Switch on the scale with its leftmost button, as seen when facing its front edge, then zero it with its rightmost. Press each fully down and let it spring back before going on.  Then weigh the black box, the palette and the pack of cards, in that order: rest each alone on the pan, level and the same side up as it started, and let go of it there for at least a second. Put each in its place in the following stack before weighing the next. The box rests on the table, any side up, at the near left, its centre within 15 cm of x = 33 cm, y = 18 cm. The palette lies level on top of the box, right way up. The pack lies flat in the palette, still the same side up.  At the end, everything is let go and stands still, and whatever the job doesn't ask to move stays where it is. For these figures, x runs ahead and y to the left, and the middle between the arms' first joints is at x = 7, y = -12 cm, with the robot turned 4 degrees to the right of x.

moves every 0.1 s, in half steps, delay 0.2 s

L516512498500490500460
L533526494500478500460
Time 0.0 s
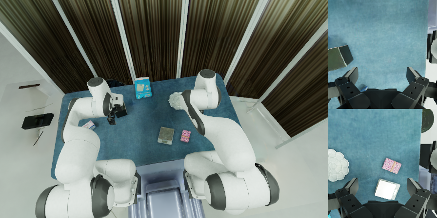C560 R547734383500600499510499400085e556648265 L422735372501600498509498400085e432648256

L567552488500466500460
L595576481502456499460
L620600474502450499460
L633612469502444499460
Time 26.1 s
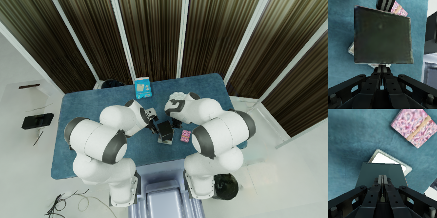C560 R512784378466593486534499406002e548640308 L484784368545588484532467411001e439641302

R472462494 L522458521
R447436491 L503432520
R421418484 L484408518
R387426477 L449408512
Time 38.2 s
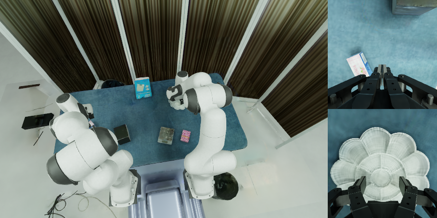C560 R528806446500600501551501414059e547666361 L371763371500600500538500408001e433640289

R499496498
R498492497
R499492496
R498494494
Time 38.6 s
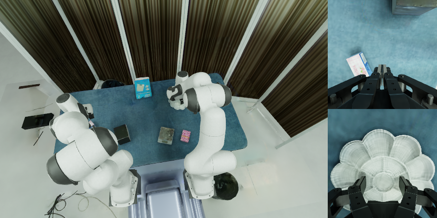C560 R528808447500600501551501414059e547667362 L371763371500600500538500408001e433640289

R498494494
R498494494
R498494494
R498494494
R498494494
R499494493
R501496494
R502498493
R502498493
R501500494
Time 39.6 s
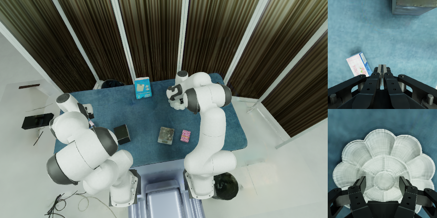C560 R528807447500600501551501414059e547667362 L371763371500600500538500408001e433640289

R502500496
hold
hold
hold
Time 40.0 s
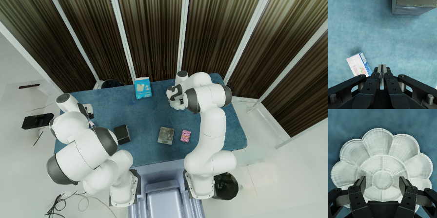C560 R528807446500600500552500414059e547667362 L371763371500600500538500408001e433640289

hold
R501498502
R501494502
R498496501
R498496501
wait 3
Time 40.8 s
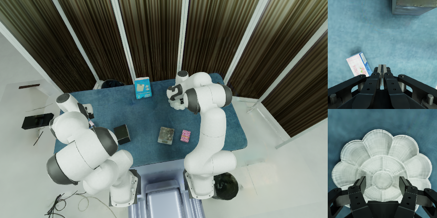C560 R528806447500600501551501414059e547666361 L371763371500600500538500408001e433640289

R499504498498500501460
R499508498498500501460
R497508500500500500460
R497506500500500500460
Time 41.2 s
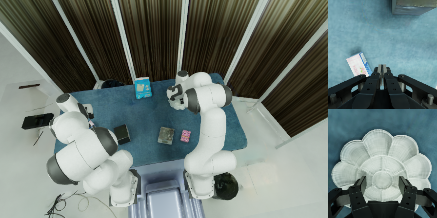C560 R528806446500600500551500414050e547666361 L371763371500600500538500408001e433640289

R497508500500500500463
R498506501500500500463
R497486500500500500463
R496466498
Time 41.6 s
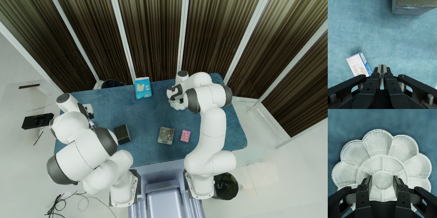C560 R528806446500600500551500414037e547666361 L371763371500600500538500408001e433640289

R484446467
R472428433
R459430390
R450436356
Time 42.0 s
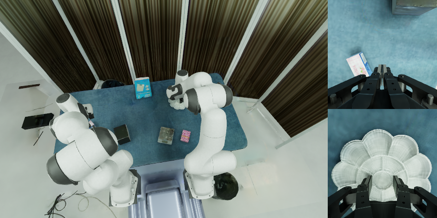C560 R527803445500600500552500415037e547664359 L371763371500600500538500408001e433640289

R444446338
R443454334
R442464337504506502490
R443470341505506503490
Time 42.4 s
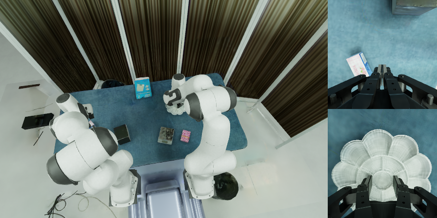C560 R520796426501600498553498415037e546654347 L371763371500600500538500408001e433640289

R444480345505506503490
R444486348507506502490
R443492351507506502490
R443496354507506502490
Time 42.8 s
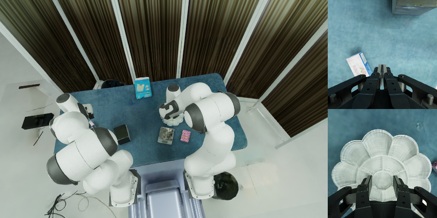C560 R511793402501600497553497415037e544647332 L371763371500600500538500408001e433640289

R449506374507506505490
R456514392507506505490
R471524434507506505490
R481534466505506503490
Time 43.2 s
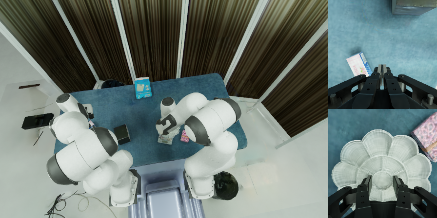C560 R503795380502600497553497415037e542643322 L371763371500600500538500408001e433640289

R488530494505506503490
R486530508504504505490
R487524513502504506490
R488520514
